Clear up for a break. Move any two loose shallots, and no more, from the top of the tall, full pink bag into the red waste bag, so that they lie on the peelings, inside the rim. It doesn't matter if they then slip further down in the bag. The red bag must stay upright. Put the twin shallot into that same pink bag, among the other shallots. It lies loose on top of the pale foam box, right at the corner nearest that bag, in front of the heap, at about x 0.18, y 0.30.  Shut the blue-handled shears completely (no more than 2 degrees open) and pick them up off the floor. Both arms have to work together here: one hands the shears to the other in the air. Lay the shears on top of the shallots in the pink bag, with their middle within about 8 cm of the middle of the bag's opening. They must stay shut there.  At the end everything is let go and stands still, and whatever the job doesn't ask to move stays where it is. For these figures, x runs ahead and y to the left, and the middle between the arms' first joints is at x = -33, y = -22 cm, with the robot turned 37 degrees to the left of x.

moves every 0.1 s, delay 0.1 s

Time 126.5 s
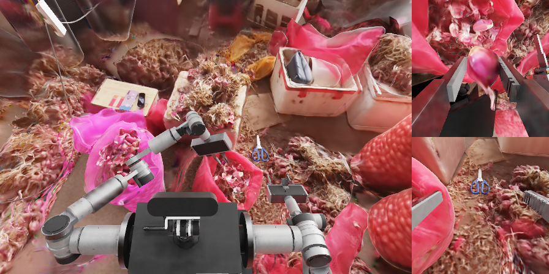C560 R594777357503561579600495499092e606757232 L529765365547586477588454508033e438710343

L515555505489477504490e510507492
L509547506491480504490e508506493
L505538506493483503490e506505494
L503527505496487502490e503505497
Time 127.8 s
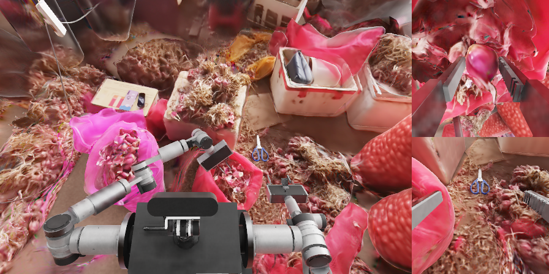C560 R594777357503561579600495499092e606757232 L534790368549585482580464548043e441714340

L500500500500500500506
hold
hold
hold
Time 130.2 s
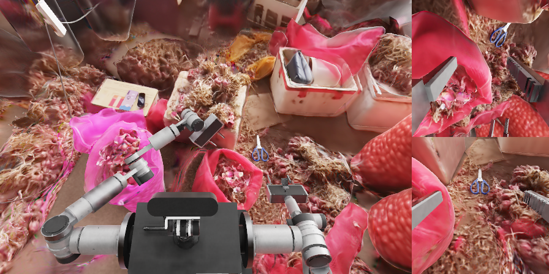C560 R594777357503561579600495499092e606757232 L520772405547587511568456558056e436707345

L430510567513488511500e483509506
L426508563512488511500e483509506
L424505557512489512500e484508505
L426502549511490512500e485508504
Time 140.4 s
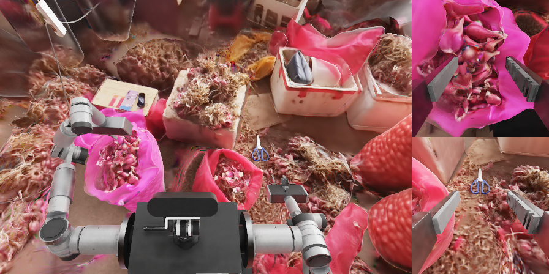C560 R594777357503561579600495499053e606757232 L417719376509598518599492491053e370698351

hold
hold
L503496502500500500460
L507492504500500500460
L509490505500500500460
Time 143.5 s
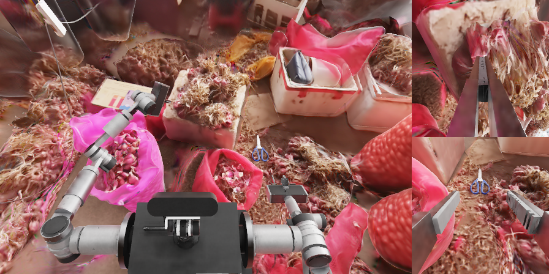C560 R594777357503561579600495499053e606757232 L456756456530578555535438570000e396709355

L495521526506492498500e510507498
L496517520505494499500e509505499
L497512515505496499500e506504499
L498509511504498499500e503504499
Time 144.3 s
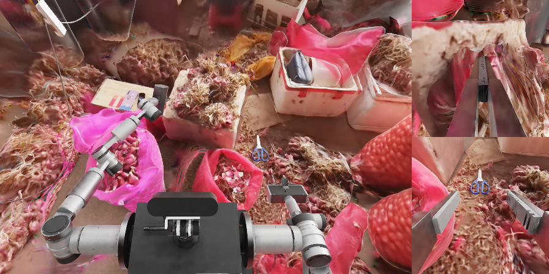C560 R594777357503561579600495499053e606757232 L453767469524570567523429567000e402712354

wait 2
L502503500e502500500
L506509500499501500500e508497500
L509515500e515493500
L510517502499501499500e519490500
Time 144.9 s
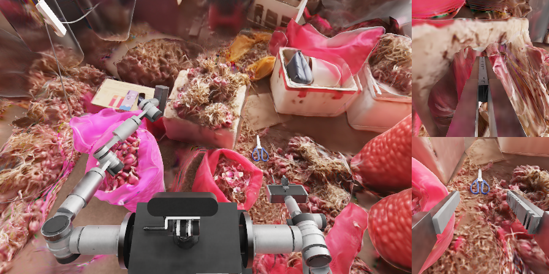C560 R594777357503561579600495499053e606757232 L455770469525571566524430567000e404711354

L507517504e524487499
L503511505501499500500e524487498
L499506506502498500500e520489498
L496502506503498500500e518491498
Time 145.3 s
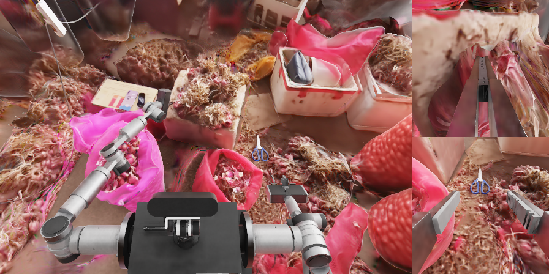C560 R594777357503561579600495499053e606757232 L457777470525571566523430567000e413707353

L497499505e511496498
L500499502e505500498
hold
hold
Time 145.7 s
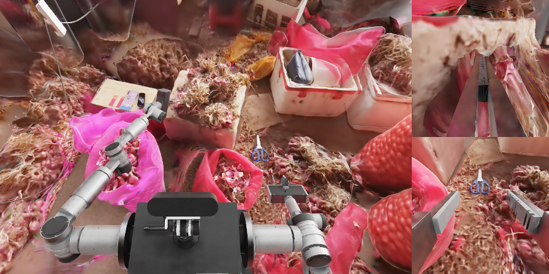C560 R594777357503561579600495499053e606757232 L456777472524569568522428566000e417704353

hold
hold
L503500498
L505499495
L506499495
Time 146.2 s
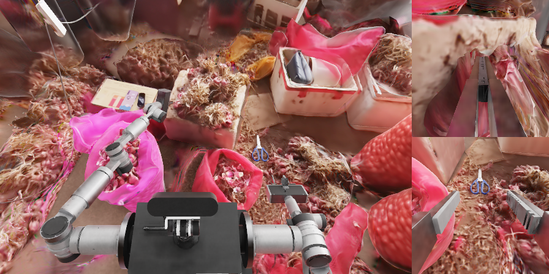C560 R594777357503561579600495499053e606757232 L455777471523570568523428566000e420703352

L507499496
L505499496
L505500496
L505500497
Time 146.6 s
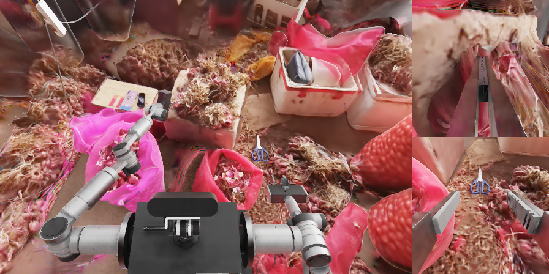C560 R594777357503561579600495499053e606757232 L458777469523570568523428566000e427699350

L504499497
L503499498
L504500498
L503500498
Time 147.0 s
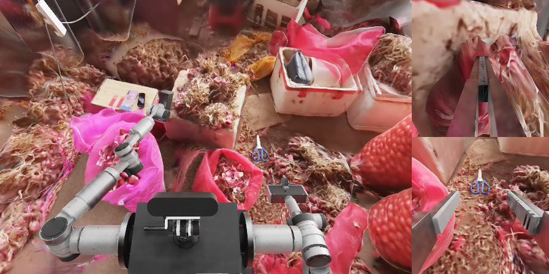C560 R594777357503561579600495499053e606757232 L460777468523570568523428566000e429698349

L503500498
L502500498
L502500498
L502499499
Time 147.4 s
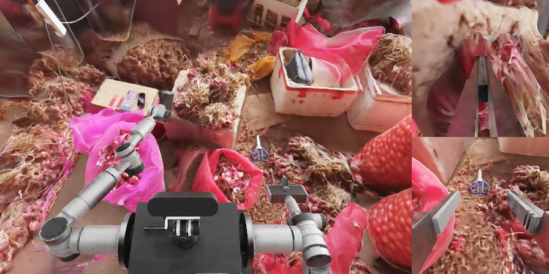C560 R594777357503561579600495499053e606757232 L461777467523570568523428566000e431697349

L502500499
L502500498
L502500498
L502500499
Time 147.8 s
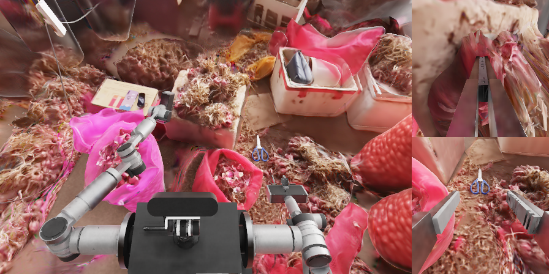C560 R594777357503561579600495499053e606757232 L461777467523570568523428566000e432697348

L502500499
L502500498
L502500498
L503500499e499496500
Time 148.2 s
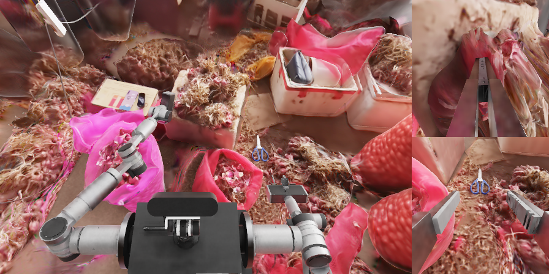C560 R594777357503561579600495499053e606757232 L462777466523569568523428566000e433696348

Le498497501
hold
hold
hold
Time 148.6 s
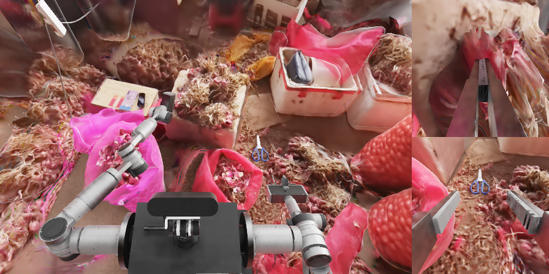C560 R594777357503561579600495499053e606757232 L462777466523570568523428566000e433696348

hold
L502500498
L504500496
L505500497499501500500
L504500498
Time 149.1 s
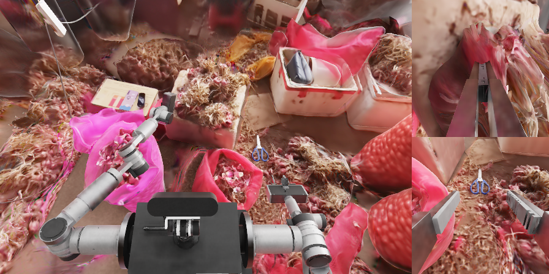C560 R594777357503561579600495499053e606757232 L465776465524569568523428566000e434695347

L503500497
L502500497
L503500498499500500500
L503500498
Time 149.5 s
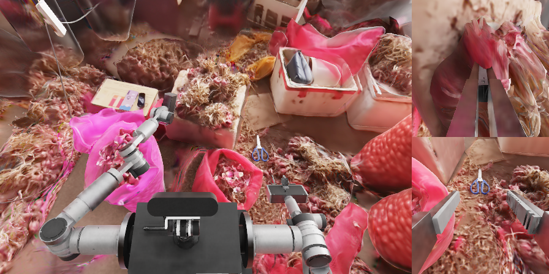C560 R594777357503561579600495499053e606757232 L465777464524570567523429566000e434694347

L502500498
L502500499
L502500499
L502500499499501500500
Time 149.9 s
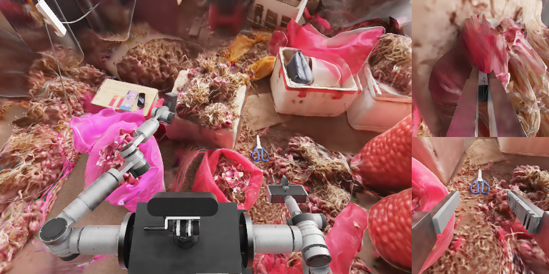C560 R594777357503561579600495499053e606757232 L466777464524570567523429567000e435694347

L502500498
L501501498
L502500499
L502500499
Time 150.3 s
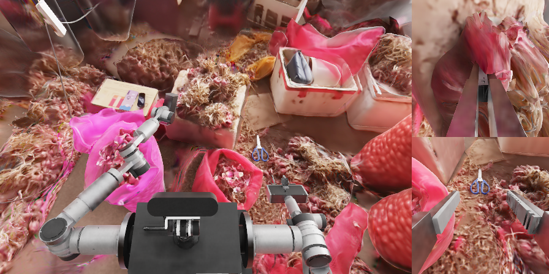C560 R594777357503561579600495499053e606757232 L466777463524571566524430567000e435694347

L502500498
L502500498499500500500
L502500499
L501501499
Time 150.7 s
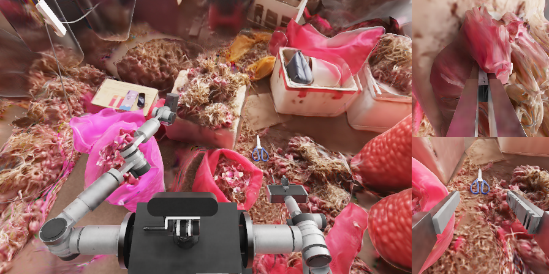C560 R594777357503561579600495499053e606757232 L468776462525571566524430567000e435694347

hold
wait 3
L493502501499498501500e498501501
L476507503497494502500e495503503
L457511505496489503500e493506504
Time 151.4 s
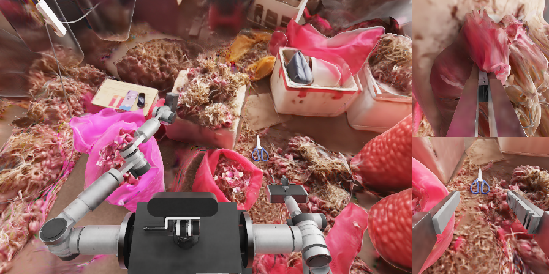C560 R594777357503561579600495499053e606757232 L464777463522573565522431569000e434694347

L445513505496485504500e492507504
L443512504496484504500e492508504
L450509503497486504500e492508503
L468506501499491503500e495505502
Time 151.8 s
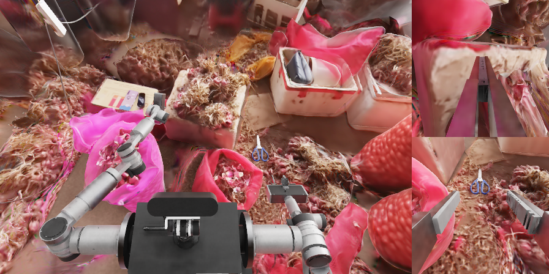C560 R594777357503561579600495499052e606757232 L443781465504577564509436576000e432697348

L489502500500497501500e499501500
hold
hold
hold
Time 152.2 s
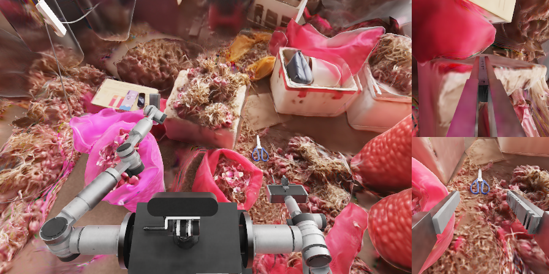C560 R594777357503561579600495499052e606757232 L437783465499577563506437577000e431698349

hold
L499511500500500499500e497507501
L498531497501499496500e494519501
L498534495501499496500e495519500
L499517497e496510500
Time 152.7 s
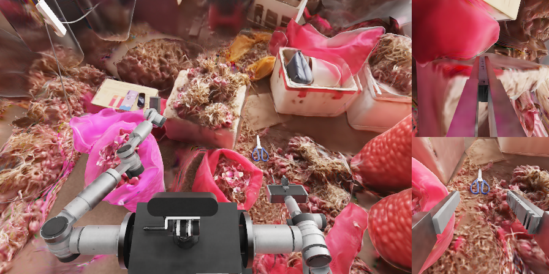C560 R594777357503561579600495499052e606757232 L437793463502577564503436577000e430702349

L499504500
L500500500
hold
hold
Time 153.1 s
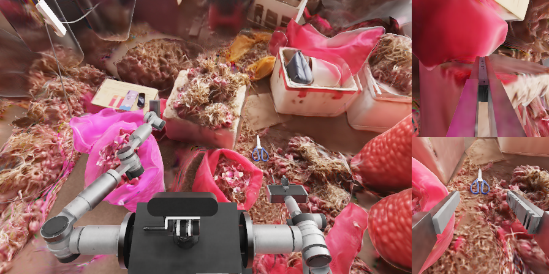C560 R594777357503561579600495499052e606757232 L437794463502577564503436577000e429704349

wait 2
L507500496498500499500e502499499
L521500488496501498500e508496497
L523500487496501499500e510496496
L514500493e505499498
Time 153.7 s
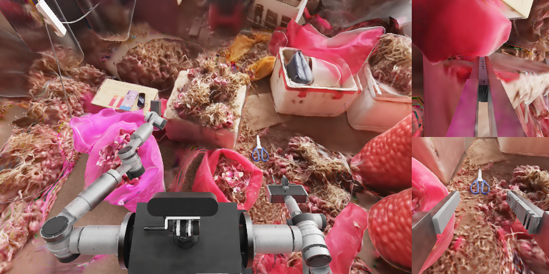C560 R594777357503561579600495499052e606757232 L439793460502579561503439579000e431703348

L505500499
L503499500
L503499500
L503499500
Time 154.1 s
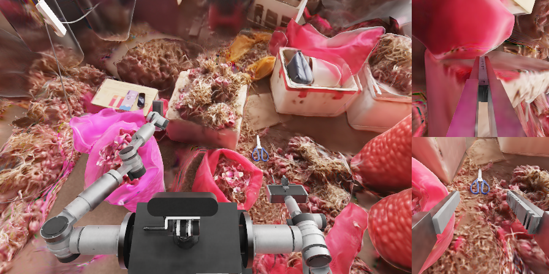C560 R594777357503561579600495499052e606757232 L441793459502580560504440580000e432702348

L503500500
L503500500
L503499500
L503499501
L502500500
L503499500
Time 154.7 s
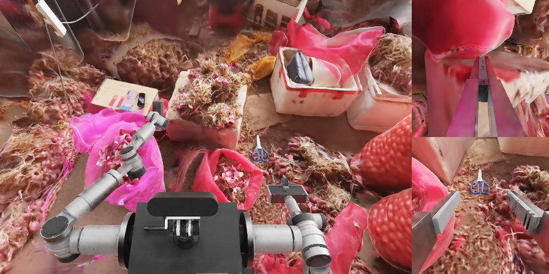C560 R594777357503561579600495499052e606757232 L441793459502580560504440580000e432702348

L503499501
L502500500
L503499500
L503499501
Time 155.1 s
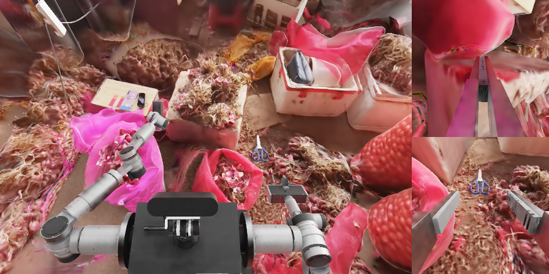C560 R594777357503561579600495499052e606757232 L441793459502580560504440580000e432702348

L502499501
L503499500
L503499500
L502500500
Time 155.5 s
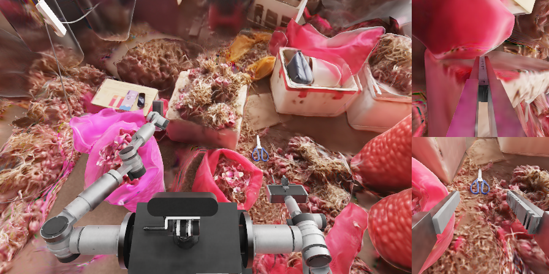C560 R594777357503561579600495499052e606757232 L441793459502580560504440580000e432701348

L503500500
L497484503499499501500e500491501
L484456507499497506500e502476501
L481450507500497508500e504473500
L491474503500499504500e502487500
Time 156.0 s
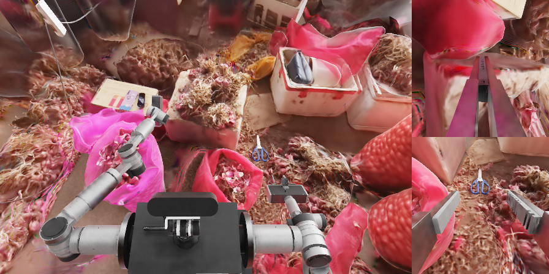C560 R594777357503561579600495499052e606757232 L438779462496580560505440580000e432697348

L499495501
hold
hold
hold
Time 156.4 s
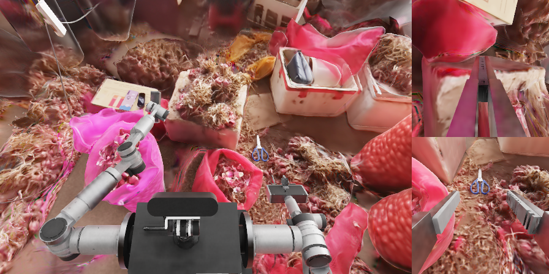C560 R594777357503561579600495499052e606757232 L438778462496580560505441580000e433694348

hold
L502500499e500500500
L506501496498501499500e498500501
L513503493496502498500e495501502
L518503490495503498500e493502503
L523503487493505498500e492502504
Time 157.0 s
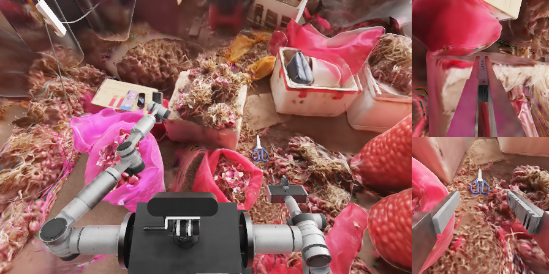C560 R594777357503561579600495499052e606757232 L443780458499584555506445583000e431694349

L527501483492506498500e489503505
L528498480492507498500e490501504
L530492478491509498500e487502505
L530487476491510498500e484503506
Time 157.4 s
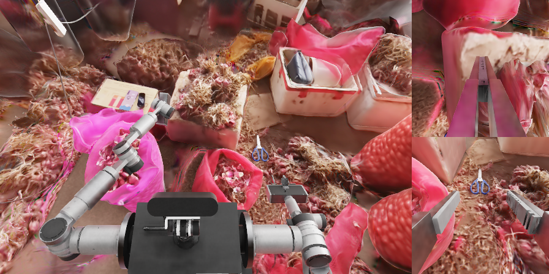C560 R594777357503561579600495499052e606757232 L455779451507589545513454588000e428695350

L527482474492510498500e485500505
L524476472492511498500e483503505
L519470472493512499500e484503505
L514465472495513499500e482502505
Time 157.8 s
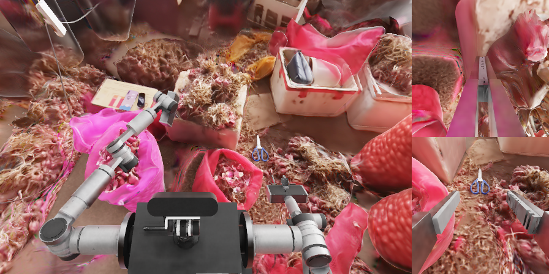C560 R594777357503561579600495499052e606757232 L467770439516594532527465590000e421696352

L508461471496513500500e478504506
L499459472497512501500e481502504
L493456473499512501500e481503504
L487456474501511502500e481503503
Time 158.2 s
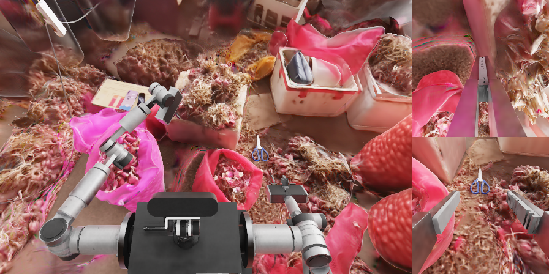C560 R594777357503561579600495499052e606757232 L470752426521595523545470584000e414696354

L481457475502511503500e482502503
L476459477503510503500e483501502
L472461478504508503500e484502502
L470465480504507504500e486501501
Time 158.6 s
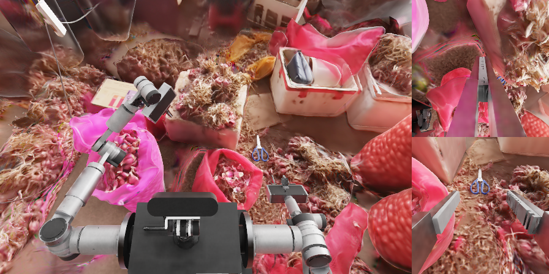C560 R594777357503561579600495499052e606757232 L461733415521595523559469575000e406697355

L469470481504506504500e487500501
L469473483504505504500e487501501
L471478485504504504500e489500500
L475482487504503503500e491501500
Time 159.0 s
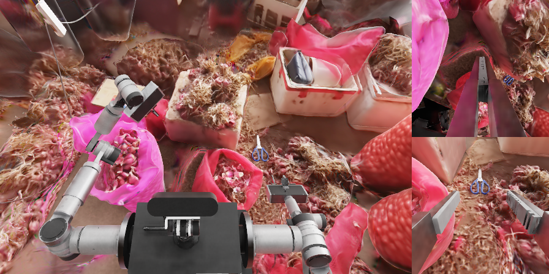C560 R594777357503561579600495499052e606757232 L446719407517595527568469566000e400698356

L480486490503502503500e493501500
L485490493503501502500e495500500
L491494496e497501500
L497499499e499500500
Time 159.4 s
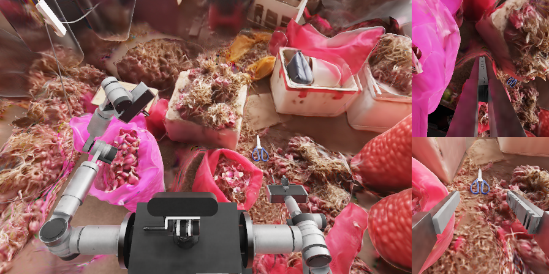C560 R594777357503561579600495499052e606757232 L440714404515594531570468563000e398698356

hold
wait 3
R503503504500501501500e499503504
R510511515499504503500e496510514
R517520528499507506500e493518528
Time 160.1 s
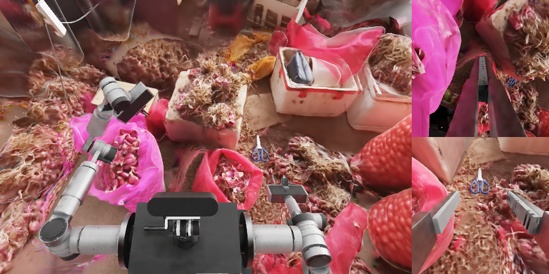C560 R596780359504562578600498497052e605760236 L440714403515594531570467563000e397698356

R519525538499508510500e491521537
R517527544498508512500e490522545
R512525546498508512500e489520548
R507521543499506511500e490515544
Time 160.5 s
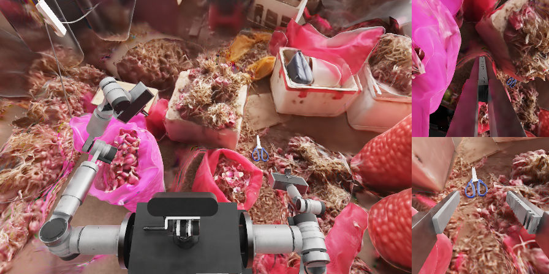C560 R603792377504565576598513484052e601767251 L440714403515594531570467563000e397698356

R502515534499504509500e492509535
R499508521499502505500e495505522
R499503508e498502509
hold
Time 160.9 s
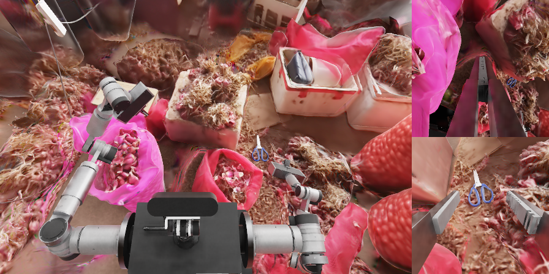C560 R604795387500566575596522481052e599771263 L440714403515594531570467563000e397698356

hold
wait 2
R500502502e499500501
R501507506499500501500e499501506
R501515511498500501500e499502513
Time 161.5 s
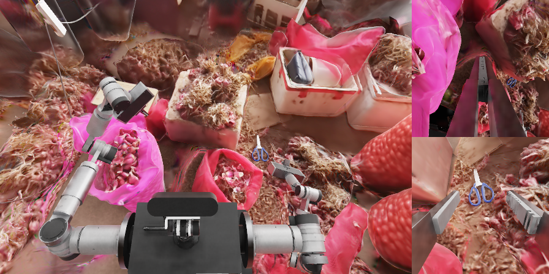C560 R604798388500567574595522480052e598771265 L440714403515594531570467563000e397698356

R500521517497500500500e498502519
R499526521495499500500e498502525
R497531524494498500500e498501530
R495534526494498500500e497500533
